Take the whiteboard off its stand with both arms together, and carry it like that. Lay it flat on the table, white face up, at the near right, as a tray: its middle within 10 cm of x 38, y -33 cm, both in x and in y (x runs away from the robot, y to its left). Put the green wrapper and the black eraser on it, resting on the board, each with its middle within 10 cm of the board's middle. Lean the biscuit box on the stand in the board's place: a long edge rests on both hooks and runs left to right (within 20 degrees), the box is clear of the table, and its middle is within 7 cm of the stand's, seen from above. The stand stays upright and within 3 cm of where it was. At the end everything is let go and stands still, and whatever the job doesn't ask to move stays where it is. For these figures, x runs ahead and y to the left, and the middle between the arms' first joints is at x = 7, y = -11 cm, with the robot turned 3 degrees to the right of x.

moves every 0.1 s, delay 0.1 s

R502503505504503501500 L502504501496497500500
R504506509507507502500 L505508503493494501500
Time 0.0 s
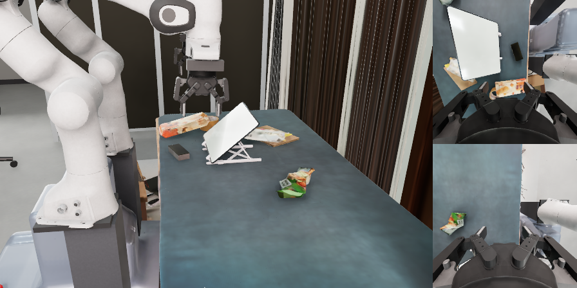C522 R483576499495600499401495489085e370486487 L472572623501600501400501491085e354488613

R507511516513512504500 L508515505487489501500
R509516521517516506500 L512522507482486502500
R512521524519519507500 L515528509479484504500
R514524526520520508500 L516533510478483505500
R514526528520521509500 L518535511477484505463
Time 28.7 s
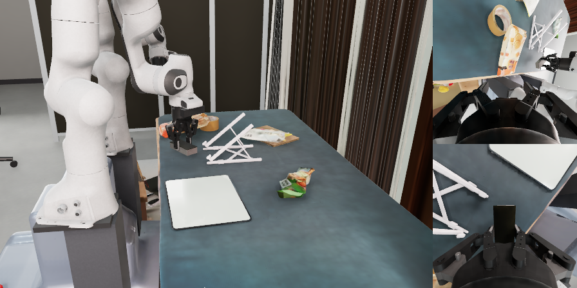C522 R463631580500600499425499434044e421484514 L433603683512580442519441422085e390480630

R508490445501484497490 L518503500496501494500
R508490445501484498490 L518503499495501494500
R508491445500484498490 L518503499495501494500
R508491446500484498490 L518502499494501494500
R508491447501485498490 L518502499494501494500
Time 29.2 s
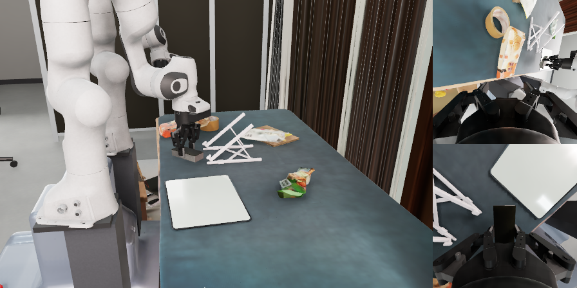C522 R469630560500600498442499418044e417481506 L436606682514578439517437424085e394481633

R508492447501485498490 L519502499494501493500
R508492448501485499490 L519502499495501493500
R508493448501484499490 L519502499495501494500
R508494449501484499490 L518501499495501494500
R508496450501485499490 L519501499494501494500
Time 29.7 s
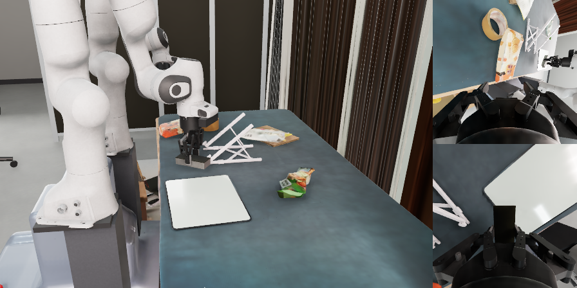C522 R475629543500600498460499408044e414480499 L438609681516575436514434426085e399482636

R508499451501485500490 L519501500494501493500
R507505456501486500490 L519502500494501493500
R506512461501487500490 L519502501495501493500
R501518474501491499490 L519502501495501494500
R497524485500494499490 L519501501495501494500
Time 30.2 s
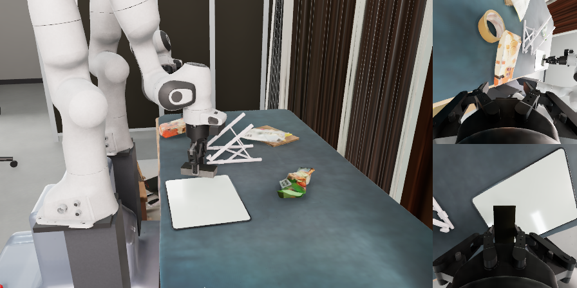C522 R480631527499600500475500403044e416480497 L441611680517571432510430429085e404484639

R494526493500497500490 L519501501495501493500
R494525497 L519501501495501493500
R494522498 L519501501495501493500
R495518500 L519501501495500493500
R496512502 L519501501495500493500
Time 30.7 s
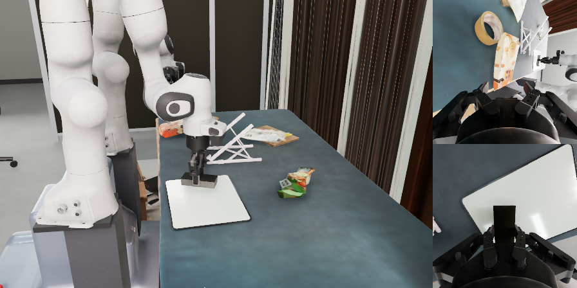C522 R479638525499600500476500403044e422482500 L444613679517568429507427432085e409486642

R497507503 L519501502495500493500
R498503504 L518501502495500493500
R498501505 L518501503495500493500
R498500505500498499526 L518501503494500493500
R498500504500499499526 L518500503494500493500
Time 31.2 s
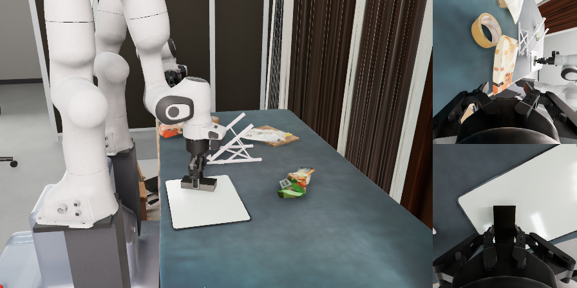C522 R479640525499600500477500403044e425483502 L447615678518564426504424435085e414488645

R498500502500499500526 L518500504495500493500
R498501500500500500519 L519501504495500493500
R498487499500500500507 L519500504495499493500
R498473498 L519500504495499493500
R504461498500497500500 L518500504495499493500
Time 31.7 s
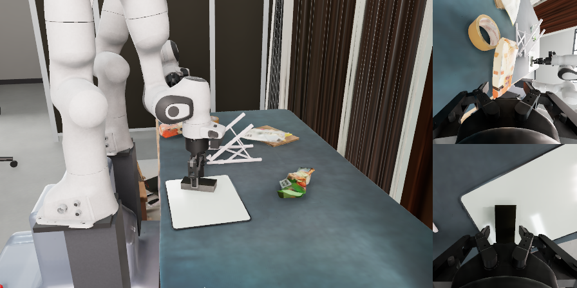C522 R479640526500600500478500402070e424482501 L450617677518560422501421439085e418491648

R509450498500495500500 L518500504495499492500
R523452497501491499500 L518500504494500492500
R533459495501488499500 L518500504494500492500
R541470492501485499515 L519501504495499493500
R545480491500485500515 L519501505495499493500
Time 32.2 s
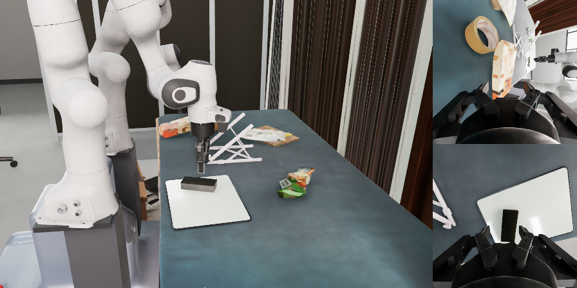C522 R486626528501600502490502401072e415480495 L453620676519555419497417444085e422495652

R547487492499485501513 L519501504495499493500
R548492493499485501500 L518500504495499492500
R549495494499485502500 L518500504495499492500
R549497495499485502500 L517500504494499492500
R550497494499485502500 L517500503494499493500
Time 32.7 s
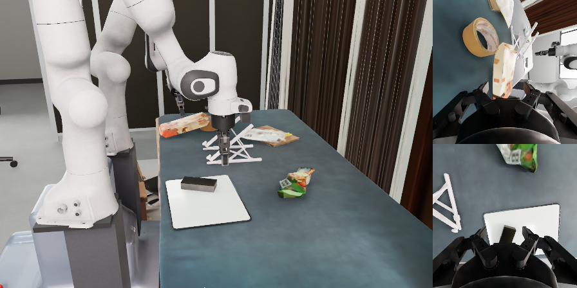C522 R501621528502600503508503400085e419481496 L455622675519551416495415448085e425498655

R550496494499485502500 L517500504495499493500
R550495493499485502500 L518500504495499493500
R551494493499485502500 L518500504495499492500
R551494492499485502500 L517499504495499492500
R551494492499485502500 L516499504495499492500
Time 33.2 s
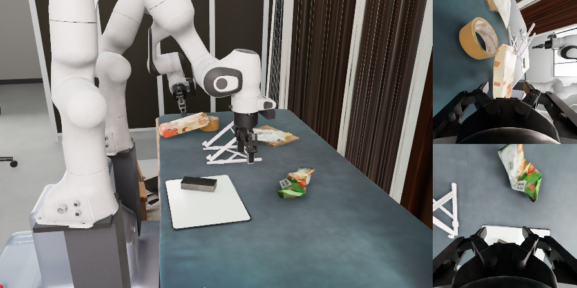C522 R520620527502600502530502405085e431485502 L458625674519545413491412453085e429502658

R551494493498485502500 L515498505496499493500
R551494493498485502500 L514498505496498493500
R552496494499484502500 L514497505497498493500
R551497495499484502500 L514496505497498493500
R538498495500489502500 L513495506497498494500
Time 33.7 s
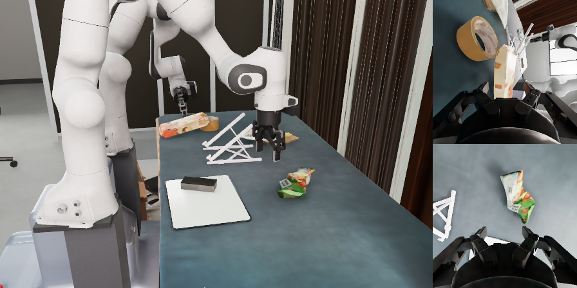C522 R536618526502600501547500412085e440489505 L458627673519541411489411456085e430505660

R534500495500490502500 L513494506498498494500
R529500495500491502500 L513494506498498494500
R527499495500491502500 L513494506498498494500
R524498495500493502500 L513494506498498494500
R521499495500494502500 L513494506498498494500
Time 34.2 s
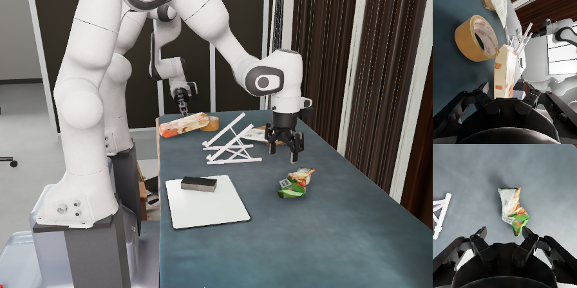C522 R548621526501600500560499420085e449495508 L459627672519539410488410458085e431506661

R517499495500495501500 L513494506498497494500
R515499494500496501500 L513494506498497494500
R513499494500497501500 L513494506498497494500
R512499494500497501500 L512494507498498494500
R512498494500497501500 L512494507499498494500
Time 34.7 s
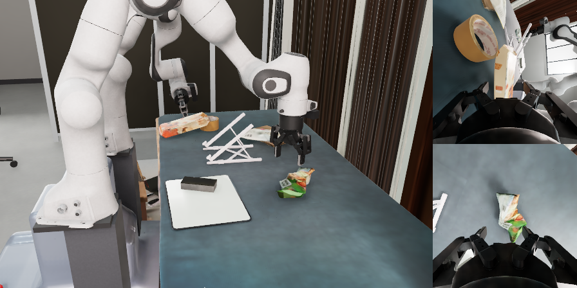C522 R552623527501600499564499423085e453498508 L459628672519538410487410459085e431507662

R511497493500497501500 L512494507499498494500
R509495493 L512493507499497495500
R507494493 L510494506499498496500
R506493493 L506496505499499497500
R505492493 L503499503
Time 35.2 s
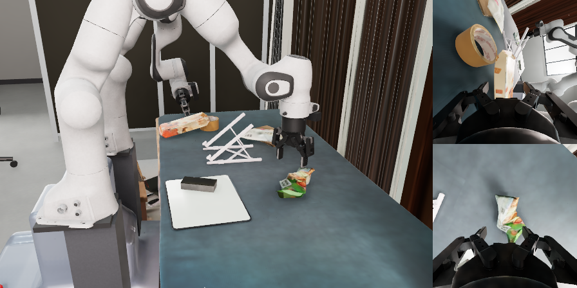C522 R554625527501600499566499425085e454499509 L462626673522536409484410460085e431508663

R505491493 L500500501
R504491492 L499501499
R504492493
R502494495
R500497498
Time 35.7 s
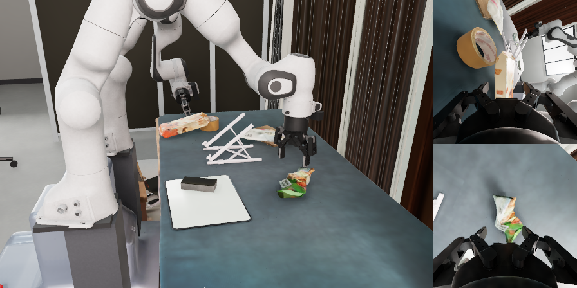C522 R555623525500600499566500425085e455499508 L462627674522535409483410461085e432508663

R498498500
R497499501
R498499501
R498499500
R498499499
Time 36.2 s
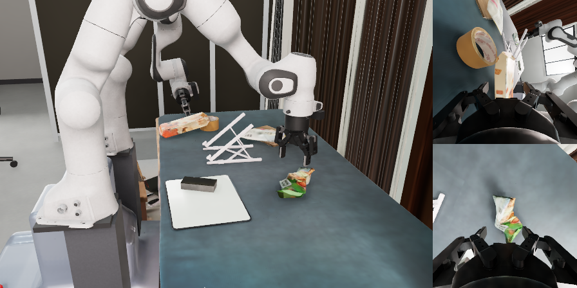C522 R555623525500600500566500425085e455499508 L462627674522535409483410461085e432508663

R498499499
R498499499
R498499499
R498499499
R498499499
R498499499
R498499499
R498500499
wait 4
